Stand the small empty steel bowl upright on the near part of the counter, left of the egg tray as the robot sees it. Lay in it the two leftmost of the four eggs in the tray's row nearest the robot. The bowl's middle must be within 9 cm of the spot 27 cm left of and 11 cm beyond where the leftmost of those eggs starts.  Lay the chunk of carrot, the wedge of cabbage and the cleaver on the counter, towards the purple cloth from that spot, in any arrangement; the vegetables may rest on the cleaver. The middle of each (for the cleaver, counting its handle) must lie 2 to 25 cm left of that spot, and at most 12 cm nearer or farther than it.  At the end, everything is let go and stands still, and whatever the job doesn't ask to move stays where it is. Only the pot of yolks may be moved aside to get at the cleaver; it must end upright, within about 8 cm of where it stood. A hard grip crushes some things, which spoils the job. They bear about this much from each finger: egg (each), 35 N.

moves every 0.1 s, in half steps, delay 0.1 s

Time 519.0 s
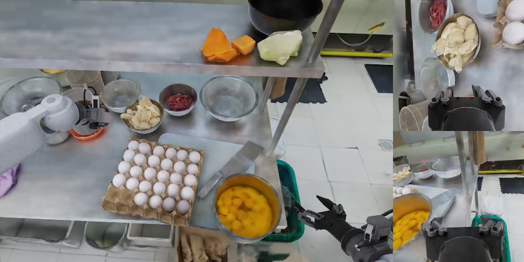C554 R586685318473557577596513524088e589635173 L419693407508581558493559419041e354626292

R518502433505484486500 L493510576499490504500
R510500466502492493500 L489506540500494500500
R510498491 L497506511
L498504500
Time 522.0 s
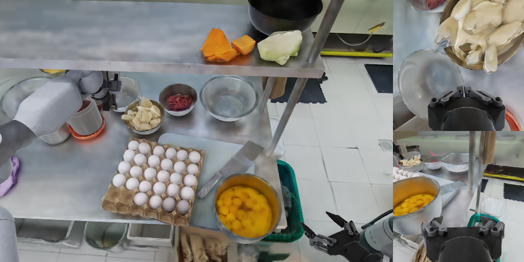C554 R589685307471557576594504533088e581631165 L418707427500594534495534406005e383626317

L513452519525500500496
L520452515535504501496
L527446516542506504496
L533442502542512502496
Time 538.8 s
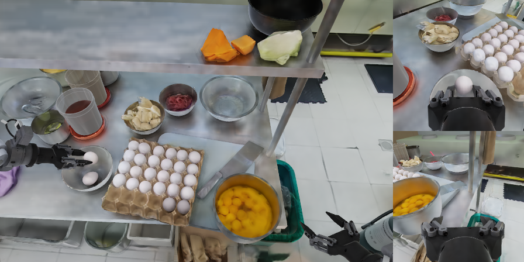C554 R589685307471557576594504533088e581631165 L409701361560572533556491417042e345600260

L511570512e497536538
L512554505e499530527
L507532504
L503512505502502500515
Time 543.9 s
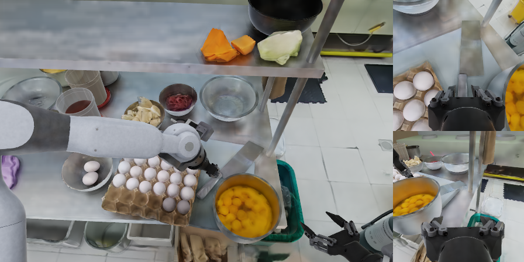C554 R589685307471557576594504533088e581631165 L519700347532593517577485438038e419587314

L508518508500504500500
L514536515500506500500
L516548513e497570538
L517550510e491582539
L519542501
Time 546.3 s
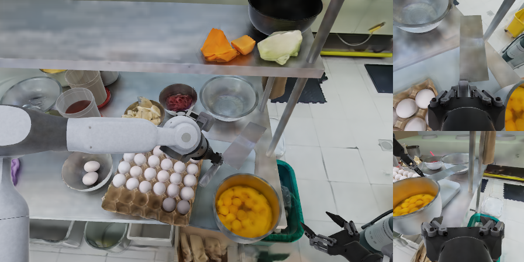C554 R589685307471557576594504533088e581631165 L523692356539589524577483438027e408600319

L402444488502512501490
L379470496501506504490
L377486494499500504490
L372498493497496505490e412462431
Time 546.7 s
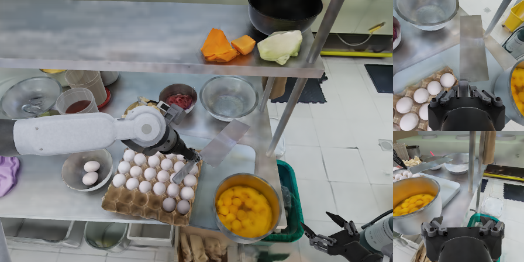C554 R589685307471557576594504533088e581631165 L501684353539590521573484434027e388597310

L375498495499496502490e436420411
L368498499499494502490
L362500502499492504490
L364500500499494502490e469428401
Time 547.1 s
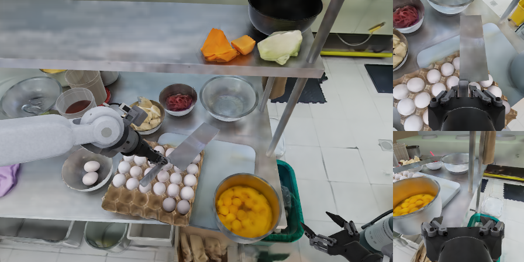C554 R589685307471557576594504533088e581631165 L474685351536591519575484436027e374586294

L366498499500494502490e475438401
L362496502500490502490
L366496499500490500490
L368496499500490500490e475478418
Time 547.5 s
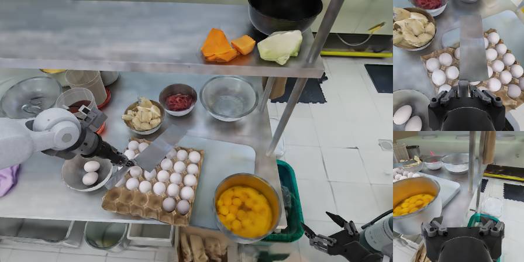C554 R589685307471557576594504533088e581631165 L447687350534592519578484439027e367576276

L370496498500490500490e483480424
L368496501502490500490
L367496503501488498490
L370498500501488498490e478504439
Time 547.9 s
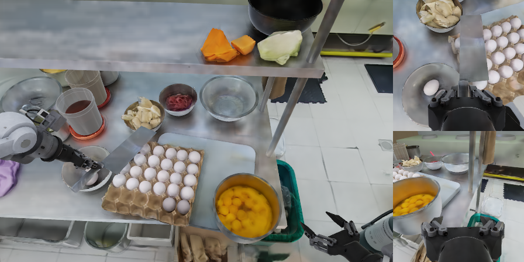C554 R589685307471557576594504533088e581631165 L419688347532593520581484443027e360575261

L366500501502490500490e489498447
L366504499502490500490
L366506499502488500490
L367506497502490500490e503492479
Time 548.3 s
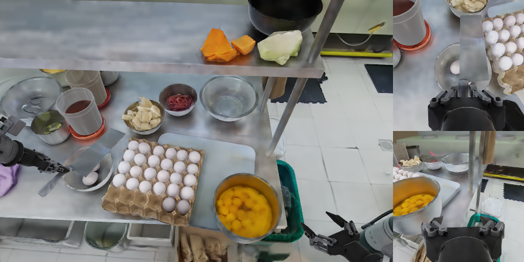C554 R589685307471557576594504533088e581631165 L392690345531593521584484448027e356577251

L365506497502490500490e513484493
L358510495502490501490
L362514494504490499490
L379526494502494500490e494512516
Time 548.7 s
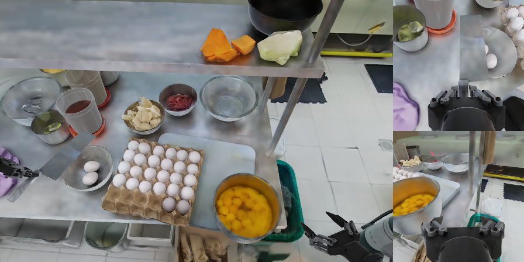C554 R589685307471557576594504533088e581631165 L366694343530593522586483452027e356577249

L393536492501498504490e495514528
L430556493
L467568500
L492574502
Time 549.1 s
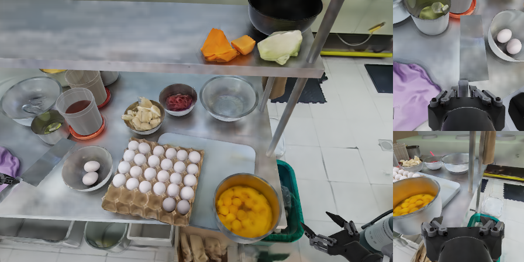C554 R589685307471557576594504533088e581631165 L348705340529593523587485454027e352582253

L498572507
L502548508
L502526508
L499506513502502501516
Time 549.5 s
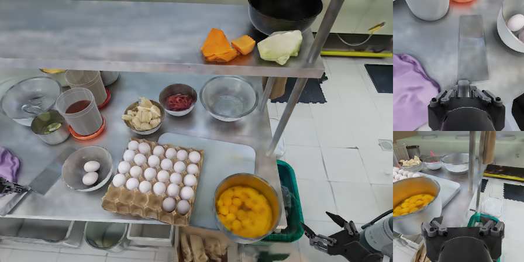C554 R589685307471557576594504533088e581631165 L348718340529593522587484454027e348590256

L499504504500500500516
L498502500500500500513
L497496503
L499496504
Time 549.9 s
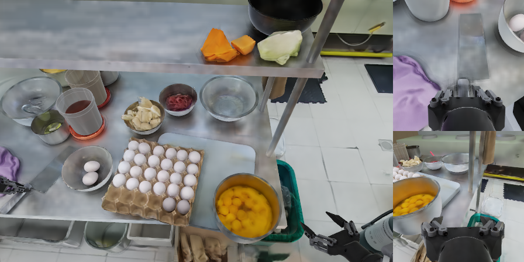C554 R589685307471557576594504533088e581631165 L348719341529593522587484453041e348591256

L499496504
L499496502
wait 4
L492476494
L484450487
L496436493502502500500
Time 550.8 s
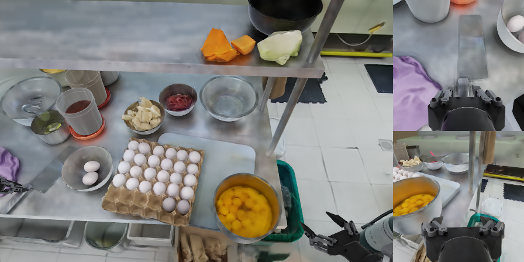C554 R589685307471557576594504533088e581631165 L347715340529593523587484453041e349589255

L513436495504504499500
L555428505509508496500
L588422513511512493500
L607422516512516491500
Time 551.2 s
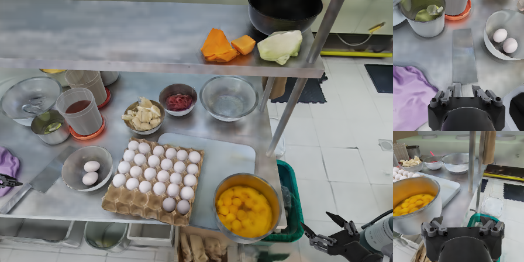C554 R589685307471557576594504533088e581631165 L353701340531591526585485449041e353581250

L614422517515518492500
L616422516516518492507e510484456
L616422518518518491507e506492457
L614422518518516491508
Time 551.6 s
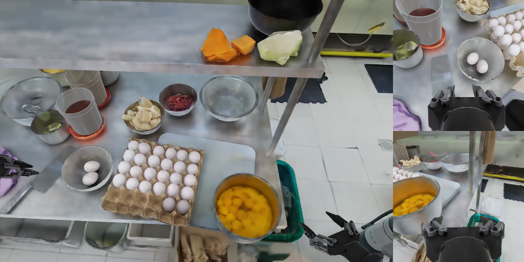C554 R589685307471557576594504533088e581631165 L375684344540586531577486438044e357575242

L614422518516516492505
L614422517516518492507
L613422515517518494505
L613422515517518494507
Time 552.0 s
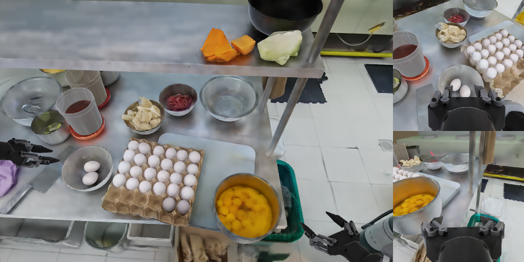C554 R589685307471557576594504533088e581631165 L398668348549579536569490428053e358573237

L613422515517518494505e497504495
L611422515517516494506e496504501
L615420514517516494500
L613424513515516494506
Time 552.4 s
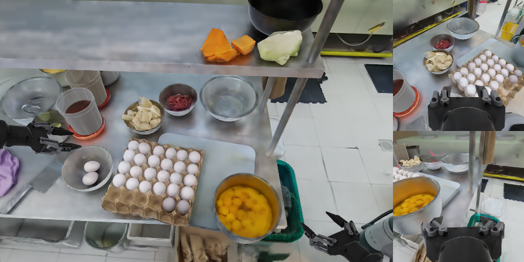C554 R589685307471557576594504533088e581631165 L420651352557572540560497420060e359573236

L610426511513516495505
L610426511514516497507
L609422514516516496505
L609422514515516494507e520484536
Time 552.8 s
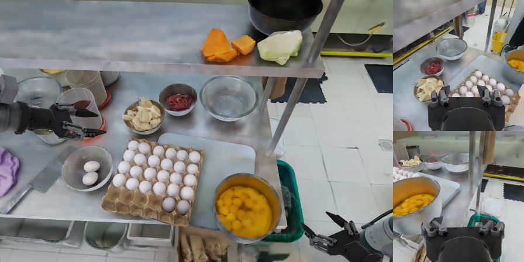C554 R589685307471557576594504533088e581631165 L443635354564565540550503414067e363569240

L609424516513514495505e522482540
L609422514511512495506
L609422514512512497500
L607422516514510497505
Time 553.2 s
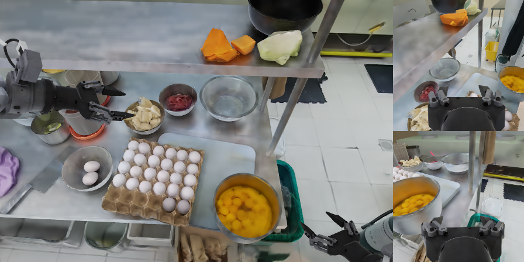C554 R589685307471557576594504533088e581631165 L465618357571559539542509410074e369564248

L609422516511510495500e542478543
L610424517509508494500e546480550
L611424523506508492500
L613434531504506493500
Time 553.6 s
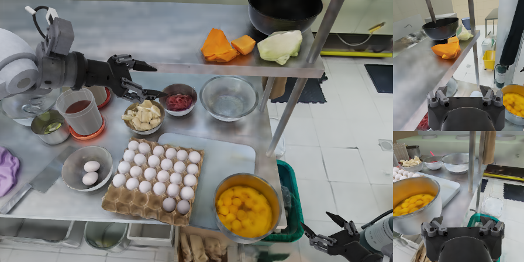C554 R589685307471557576594504533088e581631165 L488602360576553539537514408077e380559256

L613438539502504493500
L617450545500504492500
L618454549497502488500e571504583
L620470550491500488500e570516589
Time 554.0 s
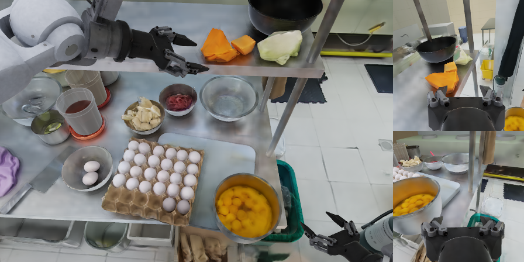C554 R589685307471557576594504533088e581631165 L512590368580548537535513407077e396555268

L624474549488500485500
L624488551491500488500
L617500555491498490500
L592508545494498493500e561540569
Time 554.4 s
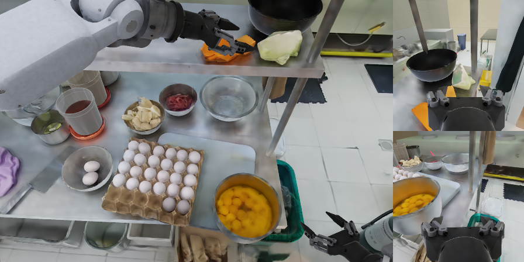C554 R589685307471557576594504533088e581631165 L537586378584543533536503407077e412559284

L565512535499496496500e537538557
L532502519
L513504501
hold
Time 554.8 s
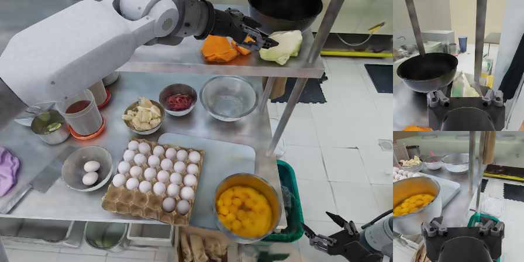C554 R589685307471557576594504533088e581631165 L549588383584541534537501407077e420564293

hold
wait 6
L511516510
L523532517498502499500
L535542518
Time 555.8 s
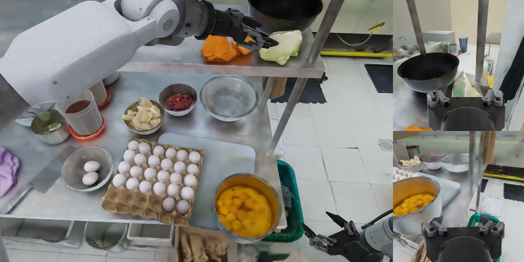C554 R589685307471557576594504533088e581631165 L550590384584541534537501407077e421565295

L537540517
L532530512e512530532
L523522511e504530530
L515506502500500498460
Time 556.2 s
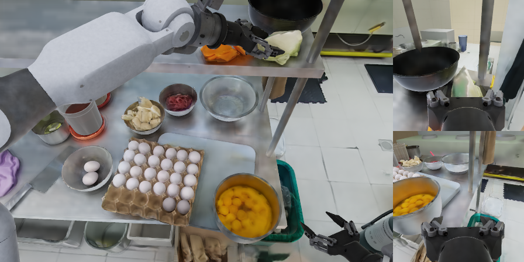C554 R589685307471557576594504533088e581631165 L556598387584542534537500407077e425570300

L504498501500500500460
L503498497500500500460
L502498500500500500460
L502498500500500500460
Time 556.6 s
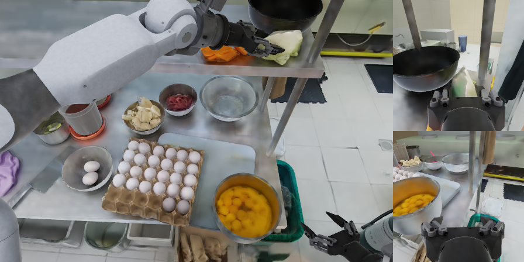C554 R589685307471557576594504533088e581631165 L557598388584542534537500407055e426572302

L501498498502500500460
hold
hold
hold
